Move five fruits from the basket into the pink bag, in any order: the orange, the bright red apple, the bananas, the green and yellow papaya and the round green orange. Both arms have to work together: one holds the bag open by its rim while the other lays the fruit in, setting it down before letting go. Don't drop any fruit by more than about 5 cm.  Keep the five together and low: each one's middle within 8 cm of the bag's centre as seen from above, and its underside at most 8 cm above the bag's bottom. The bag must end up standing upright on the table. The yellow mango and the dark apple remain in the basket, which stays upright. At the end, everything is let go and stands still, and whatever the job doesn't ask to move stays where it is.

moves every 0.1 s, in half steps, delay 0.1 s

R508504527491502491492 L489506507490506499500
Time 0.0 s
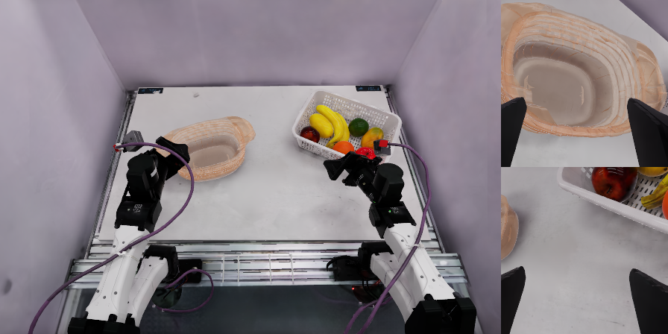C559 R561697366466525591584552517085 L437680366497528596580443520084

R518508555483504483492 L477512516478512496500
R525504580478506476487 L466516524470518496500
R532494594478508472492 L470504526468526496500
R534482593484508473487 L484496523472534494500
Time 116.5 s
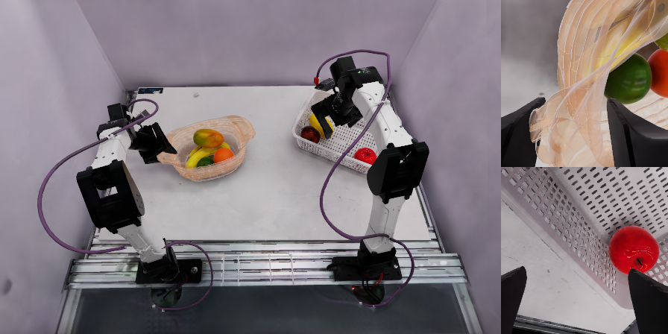C559 R569696395498597524590491542083 L423712385536582544583450525051

R596516471470512494500
R594518470470510496500
R586518470472506496500
R574518471474504496500
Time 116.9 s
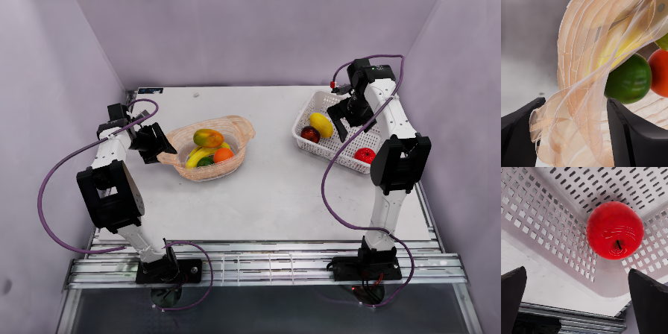C559 R583702394502599512593494537083 L423712385536582544583450525051

R560512472476504498500
R540500477484502499500
R536496478486502499500
R532494476488502499500
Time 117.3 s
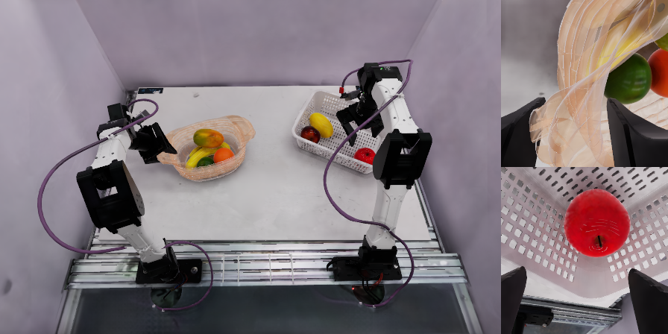C559 R589706393502600505593496536083 L423712385536582544583450525051

R532496478488502497500
R532496478486504497500
R530496478488504497500
R530494478488504497500
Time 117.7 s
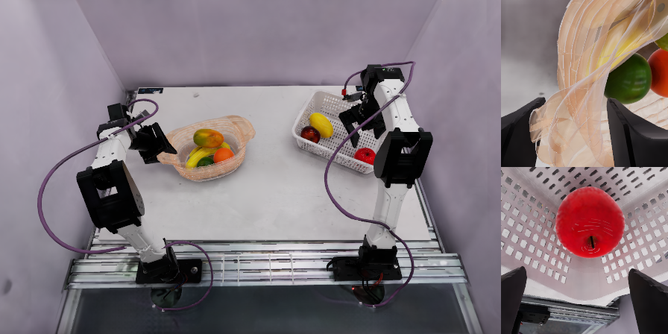C559 R591708393502600502593497536083 L423712385536582544583450525051

R532492478488504497500
R532492478488504497500
R528492478488502497500
R522486477490502497500
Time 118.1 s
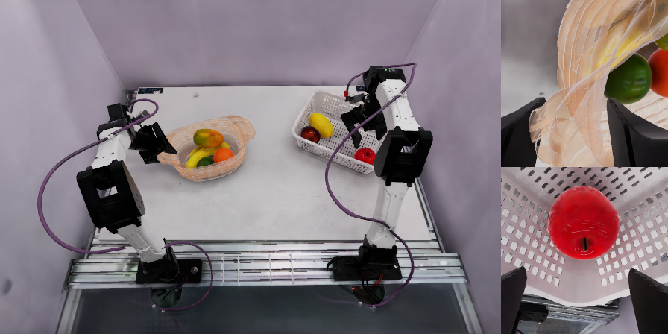C559 R594710393502600499594498535083 L423712385536582544583450525051

R517480479492502497500
R515478479492502497500
R515480479494502498500
R515482479492502497500
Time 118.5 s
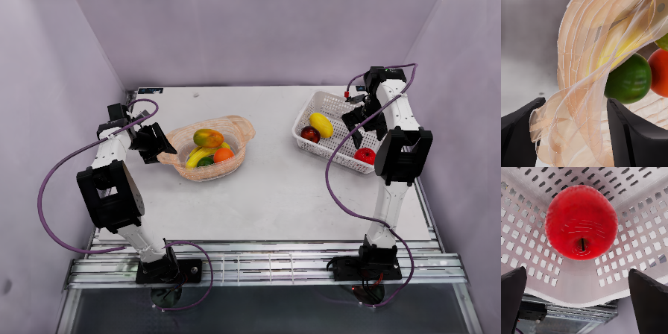C559 R594710393502600499594498535083 L423712385536582544583450525051

R513484479492502497500
R509486483494502498500
R503492488
R501498492
